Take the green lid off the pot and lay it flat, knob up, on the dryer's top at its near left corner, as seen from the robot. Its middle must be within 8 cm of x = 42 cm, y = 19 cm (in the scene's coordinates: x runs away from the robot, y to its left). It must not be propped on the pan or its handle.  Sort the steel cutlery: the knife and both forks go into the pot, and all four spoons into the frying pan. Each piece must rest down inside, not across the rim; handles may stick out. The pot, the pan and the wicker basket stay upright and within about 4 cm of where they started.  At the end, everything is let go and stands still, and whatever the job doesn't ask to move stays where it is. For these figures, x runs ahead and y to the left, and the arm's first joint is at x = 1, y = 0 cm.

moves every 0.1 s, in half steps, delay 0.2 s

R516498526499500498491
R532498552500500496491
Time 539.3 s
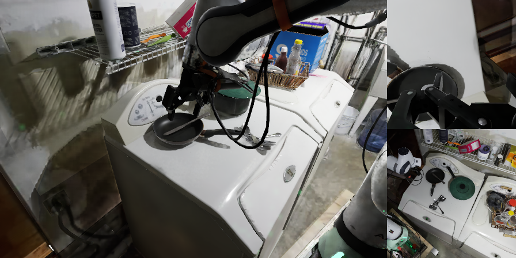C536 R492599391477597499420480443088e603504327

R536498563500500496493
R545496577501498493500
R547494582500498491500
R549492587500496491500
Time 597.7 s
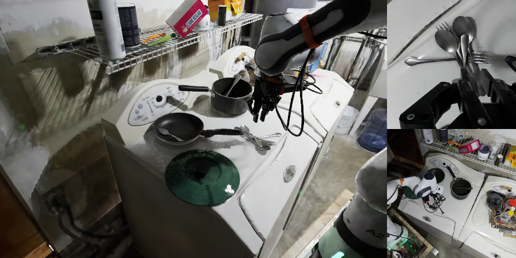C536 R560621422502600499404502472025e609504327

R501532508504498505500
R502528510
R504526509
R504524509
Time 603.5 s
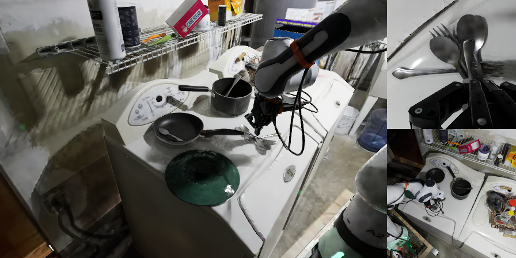C536 R561635423500600500405500470001e605504335

hold
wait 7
R501510502500494500524
R503516503500488500524
R504522505502488499521
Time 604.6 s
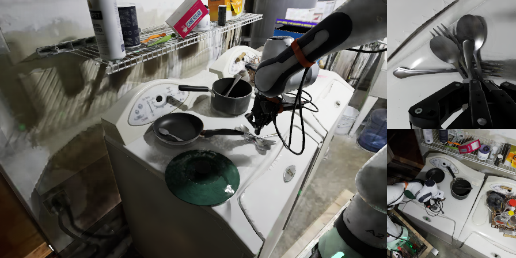C536 R561635423500600500405500469004e605504335

R502526505502492499512
R501526508
R501526508
R501522508
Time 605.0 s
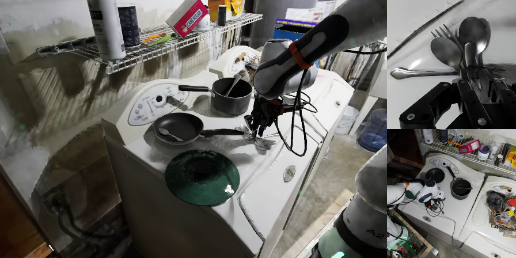C536 R562638422501600498406500465025e604504337

R501520508
R501518508
R501514508
R501510508
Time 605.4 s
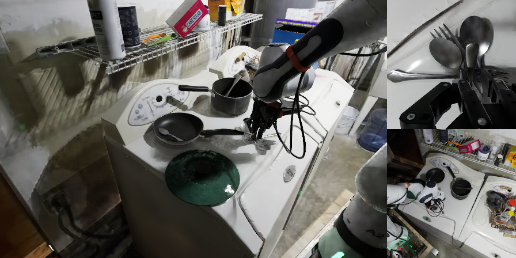C536 R562641423501600498406500465025e603505339

R502506505
R502506505
R502506505
R504506505
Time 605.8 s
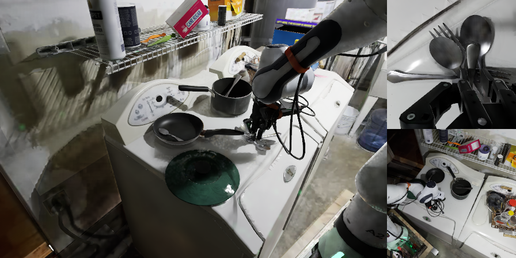C536 R561641423501600499406500465025e603505339

R505506502
R504506500
R504506498
R504506498
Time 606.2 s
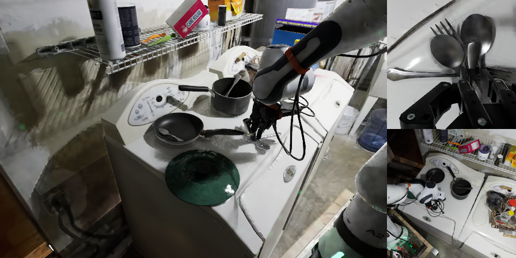C536 R561641424500600500407500464025e603505339

R505506498
R505506498
R505506496
R505502498
R506498499
R506498499
R506498499
R506498499
R506498499
R504498500
R504498498
R501498497
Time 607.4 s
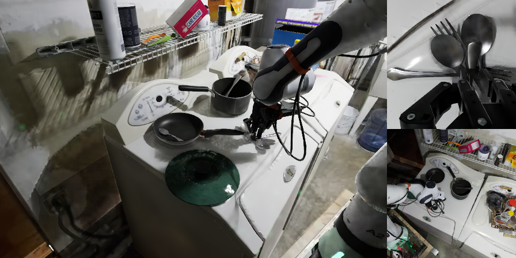C536 R562641424500600501407500464025e603505339

hold
R501498497
R501498497
R501498497
R501498497
R501498497
hold
R501496497
R502494499
R500494500
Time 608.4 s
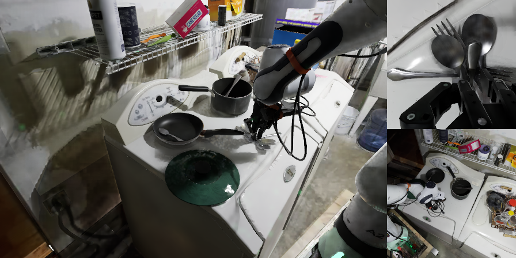C536 R562641424501600500407501464025e603505339

R499494503
R499494503501500502476
R497494503501500502476
R498494505501500502479
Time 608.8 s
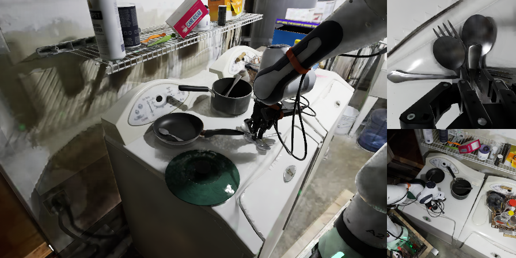C536 R562641423501600500407501464021e603505339

R498494505503500501489
R498494505503500501492
hold
hold
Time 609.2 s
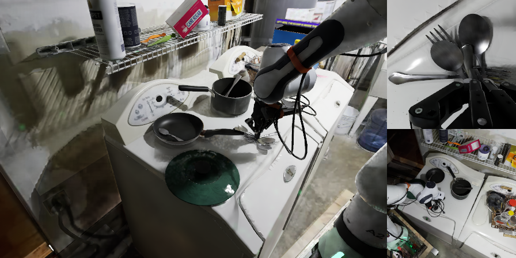C536 R562640424501600500407501464000e604505338

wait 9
R495476509500498500500
R490448517500496500500
R478440540500490500500
R473440553500486500500
R470452557497484499500
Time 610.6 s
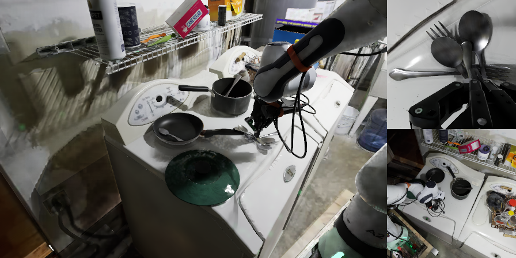C536 R561637426500600501407501463000e604505338

R473468547496486500500
R475486542495488498540
R475498537495492498540
R478504534493492499540
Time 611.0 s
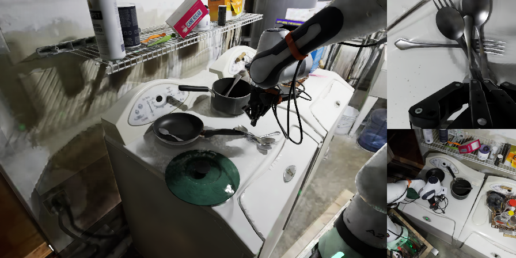C536 R558631433500600503410501456004e603505339

R478504529493494499534
R478502525493494499526
R479502522494494501517
R479500522494494501508
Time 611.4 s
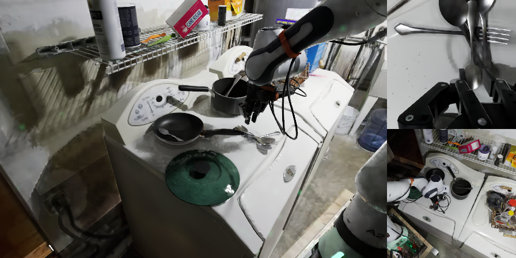C536 R557631438500600503412502453038e601505343

R478500520494496501500
R480498515494498501500
R484498509
R486498504
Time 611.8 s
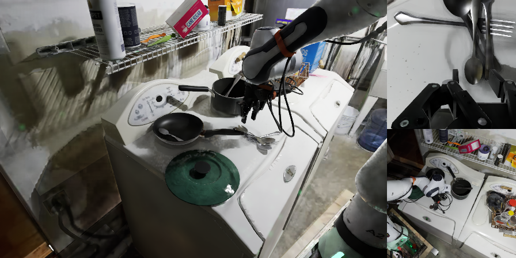C536 R556632440501600503413502451047e600506346

R487496501
R487496501
R487496501
R487498501
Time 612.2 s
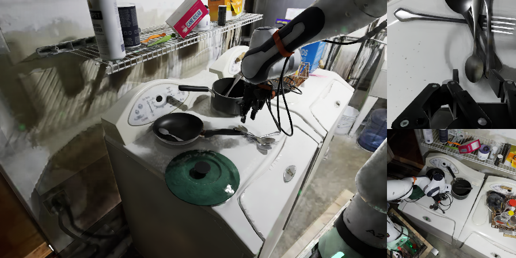C536 R555632441501600502413502451047e599506347

R489500500
R491500500
R496500500
hold
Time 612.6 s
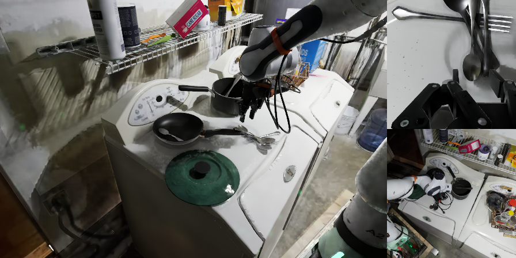C536 R554632441501600500413500451047e599507348

hold
hold
hold
hold
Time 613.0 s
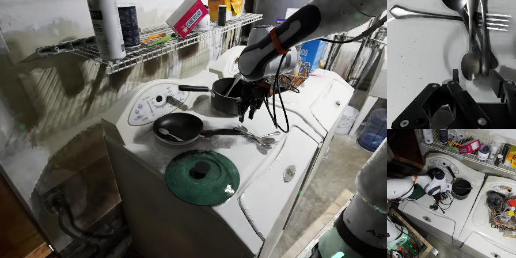C536 R554632441500600500413500451047e598507348

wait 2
R516518511
R529536522
R531550526
R525558528
R514558522
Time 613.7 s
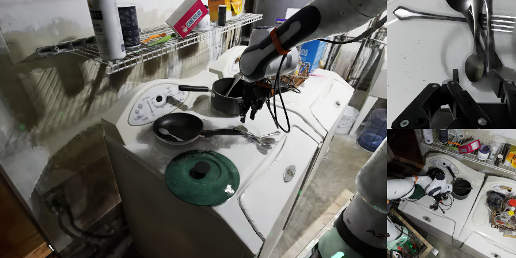C536 R557634442501600499413500451047e598507350

R505554517
R501542513
R500530511
R500518511
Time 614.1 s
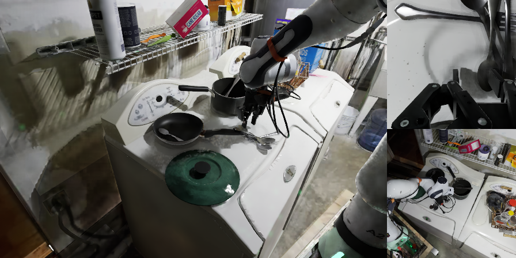C536 R558642444501600498413500451047e596509354

R502510510
R501508508
R501508508
R509508511
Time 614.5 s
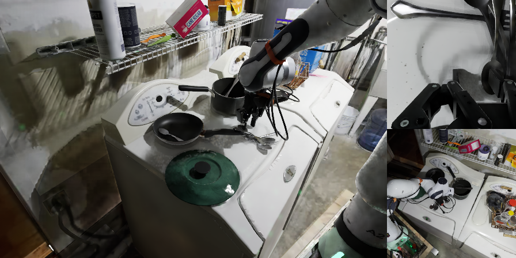C536 R558643444501600498413500451047e595509356

R518508516
R527508517
R531508515
R533508516
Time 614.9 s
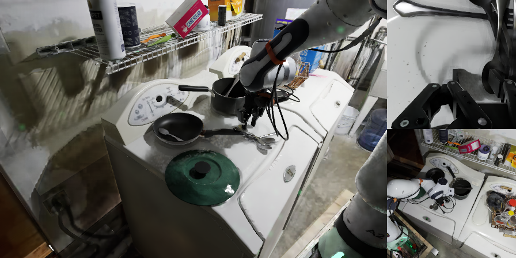C536 R560643445501600499413500451047e595510356

R531508515
R523508512
R514508507
R507508506
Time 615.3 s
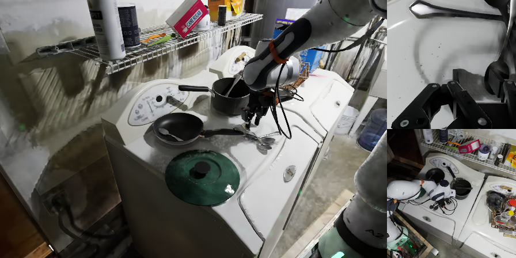C536 R564643447500600499413500451047e596510356

R503508503
R502496504
R502484504
R489466496503512501500
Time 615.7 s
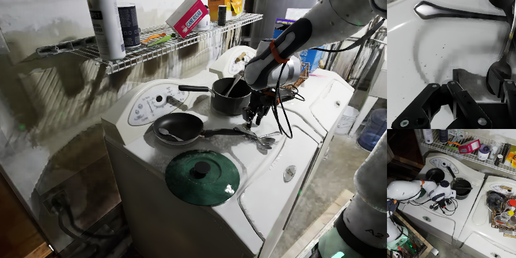C536 R564643447500600499413500451047e596510356

R475450489503526501500
R472452482502530499500
R472458475500526500500
R476468476499522498500
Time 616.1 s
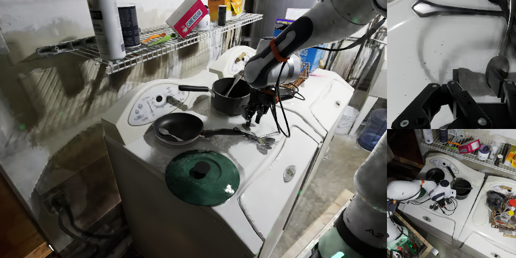C536 R562640448500600500409500458047e597509355

R481476478499522498500
R483480477499522498500
R488484479498518496500
R493484479498512496500
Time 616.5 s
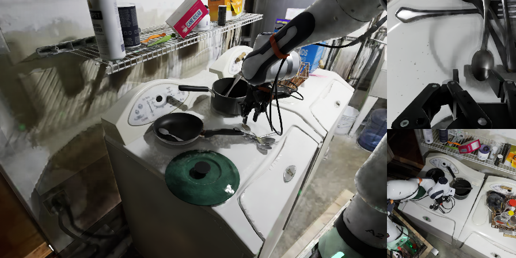C536 R559637446499600500406499466047e597508353

R497486484498508496500
R500484485500506496500
R501484487
R501484487
